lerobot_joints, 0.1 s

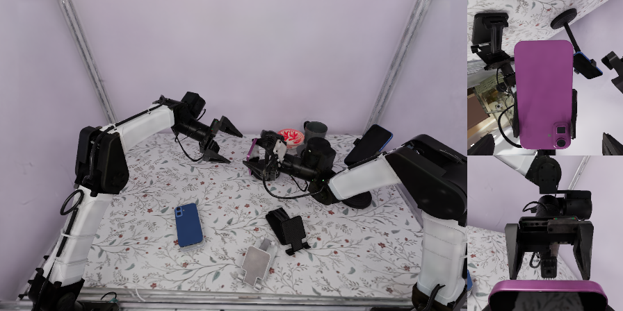R joints 35 112 54 62 -32 -22, 371 -28 221, 39 92 7, 82 -38 43, 71. L joints -26 140 132 -56 68 -90, 408 27 209, -26 -91 -34, 81 -39 44, 94. Camera -174 4 668, 76 3 -64, 2 -100 -2
{"right_j1.pos": 35.4, "right_j2.pos": 111.9, "right_j3.pos": 54.4, "right_j4.pos": 62.2, "right_j5.pos": -31.7, "right_j6.pos": -22.4, "right_grip.pos": 75, "left_j1.pos": -25.6, "left_j2.pos": 139.8, "left_j3.pos": 131.8, "left_j4.pos": -56.5, "left_j5.pos": 67.9, "left_j6.pos": -90.4, "left_grip.pos": 99}

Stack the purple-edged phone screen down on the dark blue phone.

{"right_j1.pos": 35.4, "right_j2.pos": 111.0, "right_j3.pos": 54.7, "right_j4.pos": 62.3, "right_j5.pos": -31.8, "right_j6.pos": -22.8, "right_grip.pos": 59, "left_j1.pos": -25.6, "left_j2.pos": 139.8, "left_j3.pos": 131.8, "left_j4.pos": -56.5, "left_j5.pos": 67.9, "left_j6.pos": -90.4, "left_grip.pos": 100}
